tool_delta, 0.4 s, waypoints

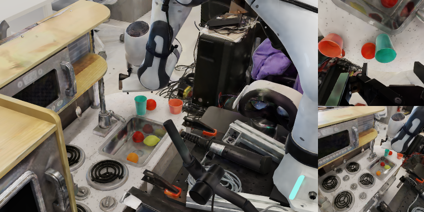R -73 749 1187, -3 91 41, -100 1 -9, 86. Camera 856, 0 57 83, 100 0 0

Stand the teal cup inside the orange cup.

R507498551499499500483
